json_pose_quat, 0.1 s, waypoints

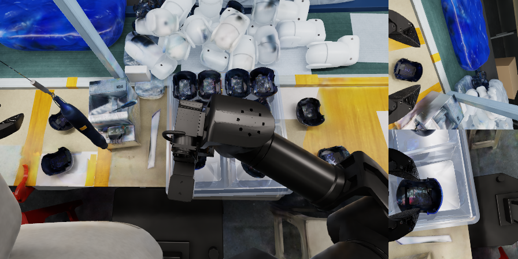R 262 -169 153, 0 0 -100, 12 99 0, 53. L 364 335 223, 73 -27 -63, -36 -93 -3, 73. Camera 149 -200 789, 27 5 -96, 1 -100 -5
{"right": {"position": [0.262, -0.169, 0.153], "rotation": [0.000, -0.061, -0.998, -0.001], "gripper": 0.053}, "left": {"position": [0.364, 0.335, 0.223], "rotation": [0.066, 0.885, -0.174, 0.427], "gripper": 0.073}}

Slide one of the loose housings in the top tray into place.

{"right": {"position": [0.262, -0.164, 0.138], "rotation": [0.003, -0.060, -0.998, -0.002]}, "left": {"position": [0.324, 0.324, 0.183], "rotation": [0.068, 0.897, -0.291, 0.325], "gripper": 0.053}}
